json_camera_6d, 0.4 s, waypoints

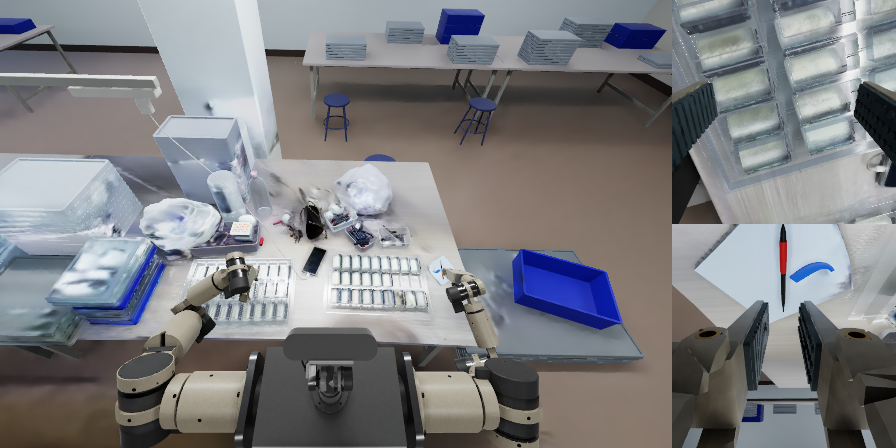R 526 218 1278, 6 -2 100, -99 -10 6, 18. L -345 271 1123, -9 52 85, 22 -82 52, 75. Camera 1184, 2 -65 -76
{"right": {"position": [0.526, 0.218, 1.278], "rotation": [-0.100, 0.995, 0.024, -0.993, -0.101, 0.060], "gripper": 0.018}, "left": {"position": [-0.345, 0.271, 1.123], "rotation": [-0.971, -0.233, 0.045, 0.221, -0.822, 0.525], "gripper": 0.075}}

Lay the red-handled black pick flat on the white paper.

{"right": {"position": [0.526, 0.218, 1.277], "rotation": [-0.100, 0.995, 0.025, -0.993, -0.102, 0.059], "gripper": 0.018}, "left": {"position": [-0.345, 0.271, 1.123], "rotation": [-0.971, -0.235, 0.044, 0.222, -0.822, 0.524], "gripper": 0.076}}
